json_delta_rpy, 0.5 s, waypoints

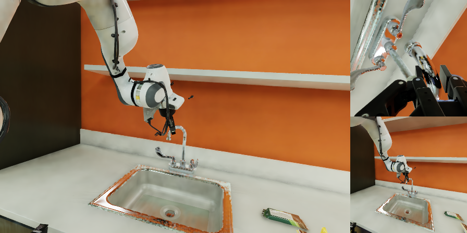R 722 -118 329, 55 -10 -83, 75 48 44, 29. Camera -88 -352 521, 95 27 -14, 28 -96 7

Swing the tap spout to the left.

{"arm": {"position": {"x": -20.5, "y": -13.9, "z": -1.7}, "rotation": {"roll": -10.3, "pitch": 4.6, "yaw": 17.3}, "grip": 0.33}}
